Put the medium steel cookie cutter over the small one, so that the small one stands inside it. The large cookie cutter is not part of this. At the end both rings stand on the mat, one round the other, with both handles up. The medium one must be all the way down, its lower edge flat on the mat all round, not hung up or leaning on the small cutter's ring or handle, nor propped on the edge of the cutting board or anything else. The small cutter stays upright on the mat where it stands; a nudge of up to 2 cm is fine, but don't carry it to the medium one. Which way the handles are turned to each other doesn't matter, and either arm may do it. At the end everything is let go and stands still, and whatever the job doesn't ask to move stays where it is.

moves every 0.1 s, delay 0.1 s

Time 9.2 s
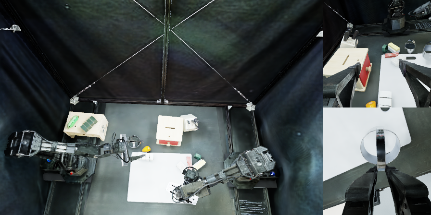C563 R529785268502600501592499461011 L485756321598518513511511401061

R530460517499459502490
R540474522499459502490
R545484524499459501490
R547490524499459500490
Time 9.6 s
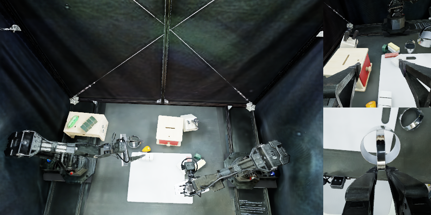C563 R541773273500600500599500516011 L485756321598518513511511401061

R547493525500458500490
R547500524500459501490
R546505523500459501490
R531514517500474500490
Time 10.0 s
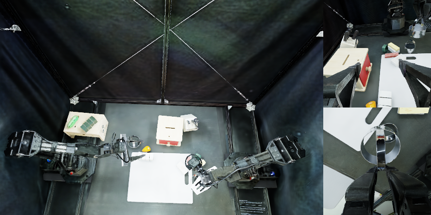C563 R558771280501600500575500566011 L485756321598518513511511401061

R516519510500488500490
R505520505500496500490
R501517501
R499512500
